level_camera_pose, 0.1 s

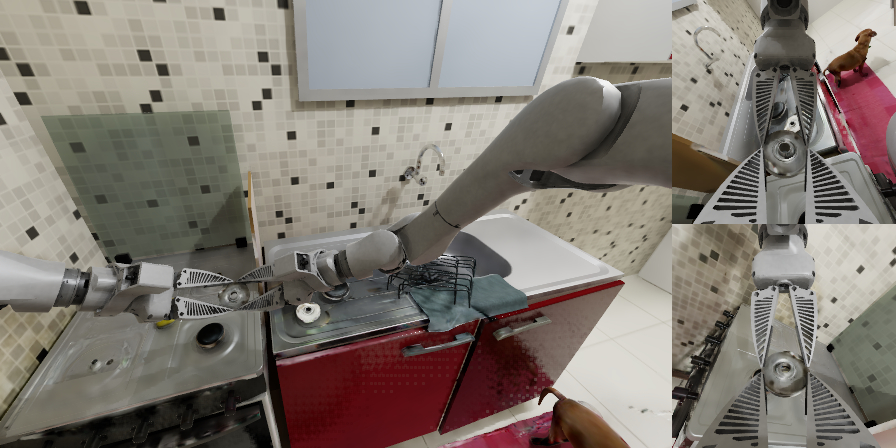R -207 444 453, -90 42 10, -16 -54 82, 53. L -245 437 440, 62 59 52, 17 55 -82, 53. Base. Camera 616, 0 50 87, 100 0 0
R448611363410542510484446582053 L439609360562559552517555418053 B500500500

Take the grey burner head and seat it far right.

R448611363410542510484446582043 L439609360562559552517555418041
